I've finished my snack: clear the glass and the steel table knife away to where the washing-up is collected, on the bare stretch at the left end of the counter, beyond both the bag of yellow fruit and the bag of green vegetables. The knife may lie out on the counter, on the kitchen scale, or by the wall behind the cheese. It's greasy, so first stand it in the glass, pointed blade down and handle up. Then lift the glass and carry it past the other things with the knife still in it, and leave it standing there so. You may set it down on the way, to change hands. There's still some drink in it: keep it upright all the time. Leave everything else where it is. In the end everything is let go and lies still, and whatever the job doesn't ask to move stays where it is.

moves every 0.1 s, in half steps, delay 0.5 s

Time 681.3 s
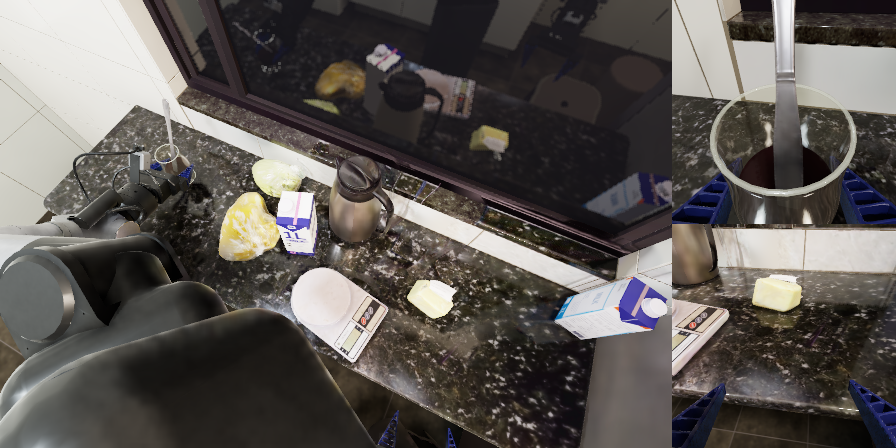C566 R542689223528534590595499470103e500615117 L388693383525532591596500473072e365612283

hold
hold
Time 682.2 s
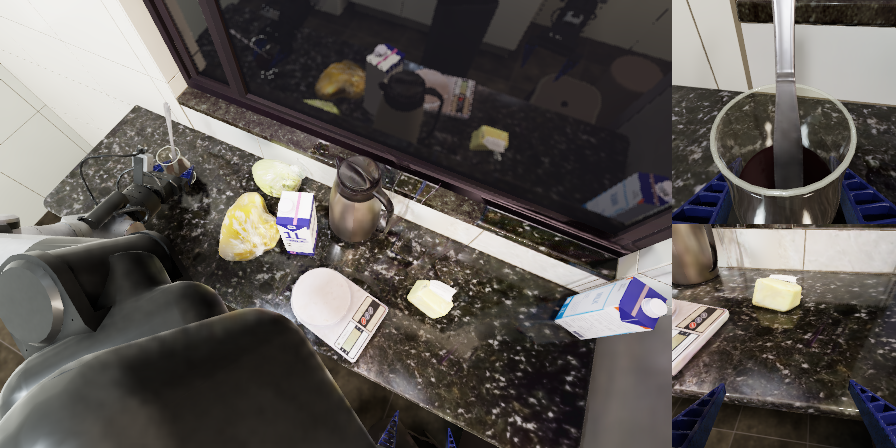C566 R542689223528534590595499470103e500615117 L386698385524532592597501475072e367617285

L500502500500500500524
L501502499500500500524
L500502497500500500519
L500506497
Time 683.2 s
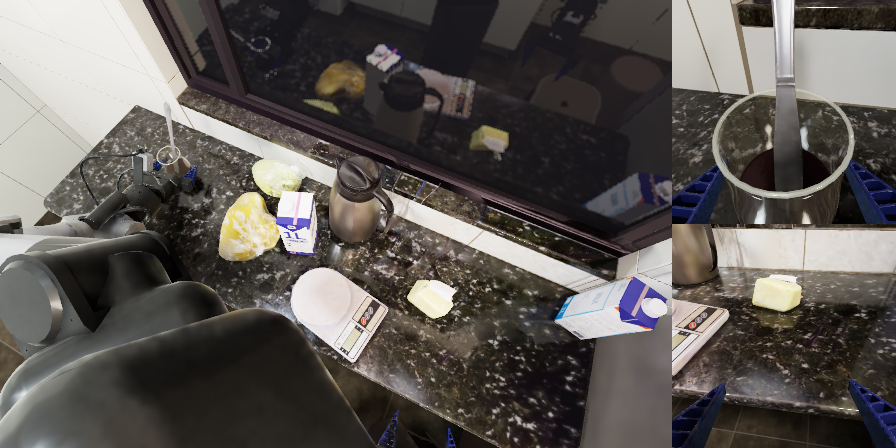C566 R542689223528534590595499470103e500615117 L386698385524531592597501475094e367617285

L489480453
L482470437
L481460430
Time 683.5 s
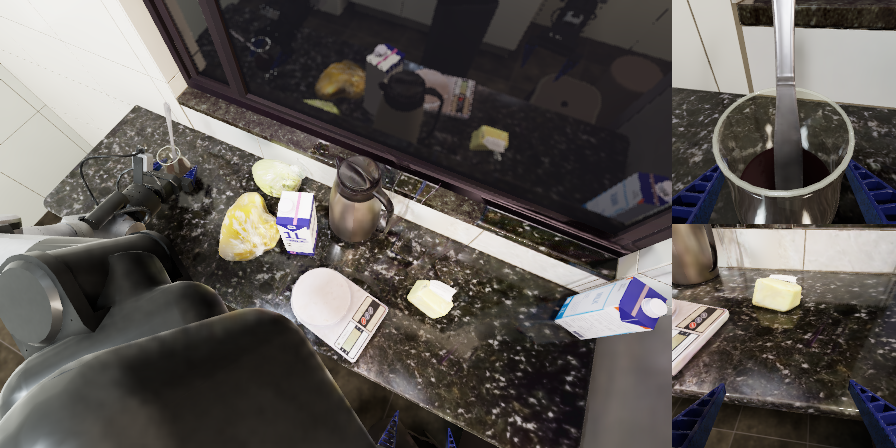C566 R542689223528534590595499470103e500615117 L385698385524531592597500475096e367617285

L481454433
L486450442
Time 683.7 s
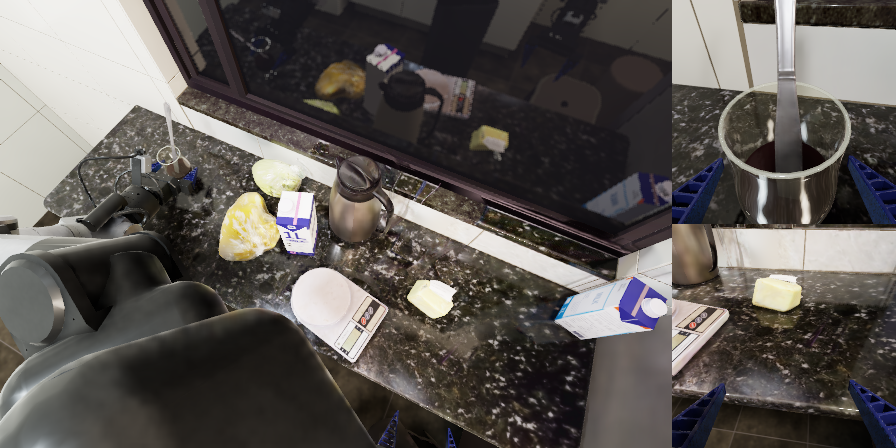C566 R542689223528534590595499470103e500615117 L385697383524532592597500475102e367616283

L491460462
L494472476
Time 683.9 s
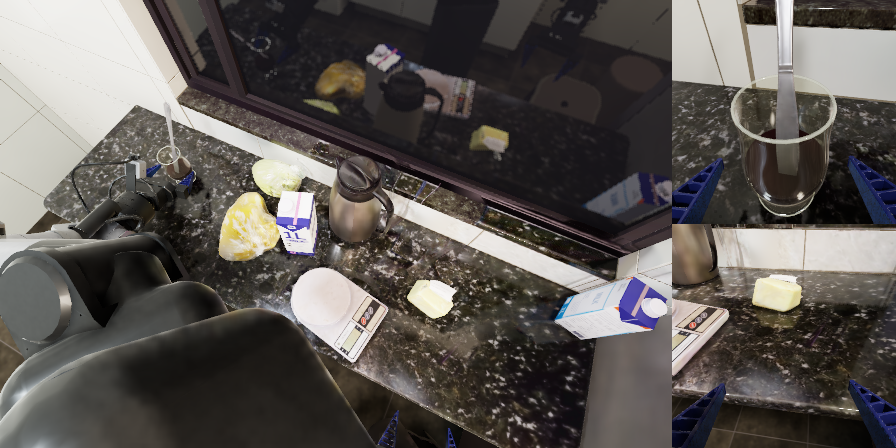C566 R542689223528534590595499470103e500615117 L384695377524532592597500475102e365613280

L499484490
L500494497
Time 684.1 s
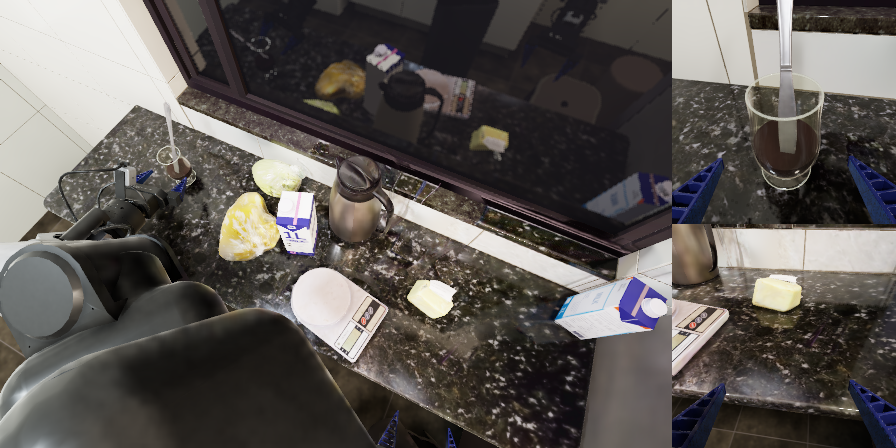C566 R542689223528534590595499470103e500615117 L381691370524532592597500475102e364607275

hold
hold
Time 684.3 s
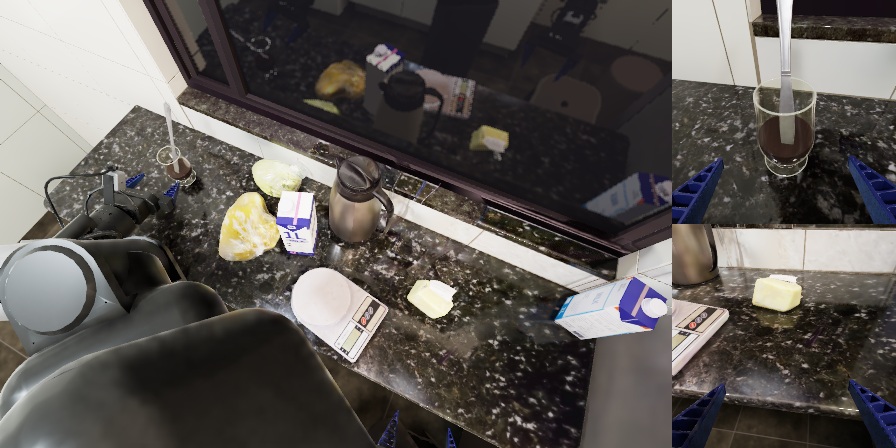C566 R542689223528534590595499470103e500615117 L380686364524532592597500475102e363602272

hold
hold
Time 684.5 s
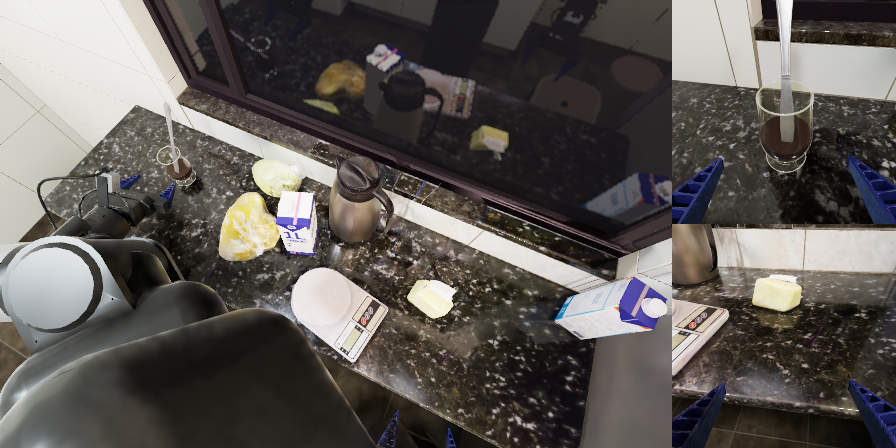C566 R542689223528534590595499470103e500615117 L379684362524532592597500475102e363599270

hold
hold
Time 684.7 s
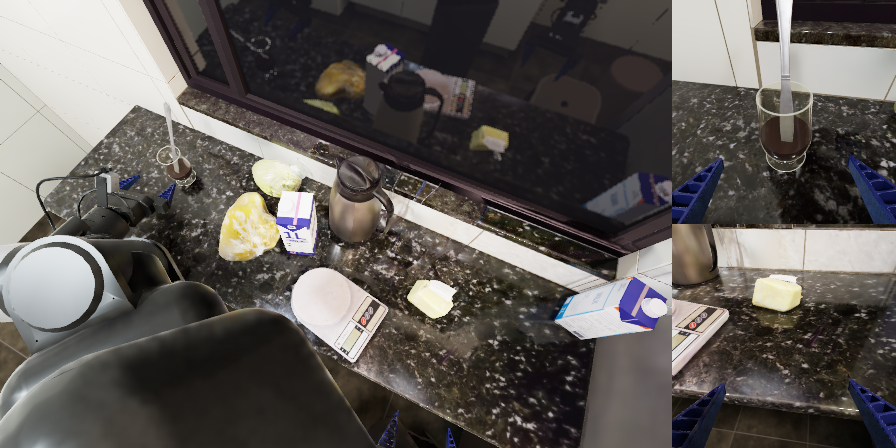C566 R542689223528534590595499470103e500615117 L380684362524532592597500475102e362599270

hold
hold
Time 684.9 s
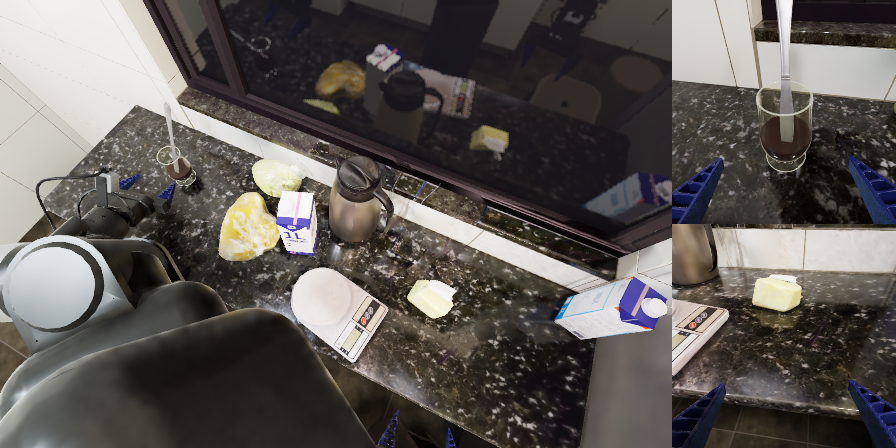C566 R542689223528534590595499470103e500615117 L380684362524532592597500475102e362599270

hold
hold
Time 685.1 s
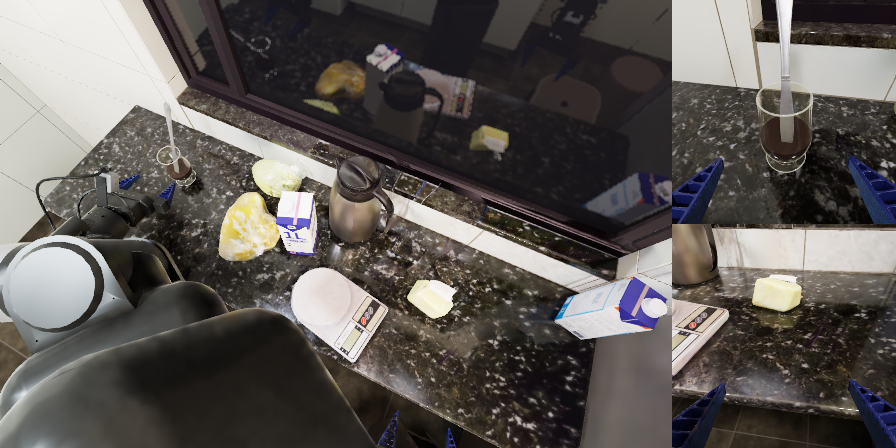C566 R542689223528534590595499470103e500615117 L380684362524532592597500475102e362598270

hold
hold
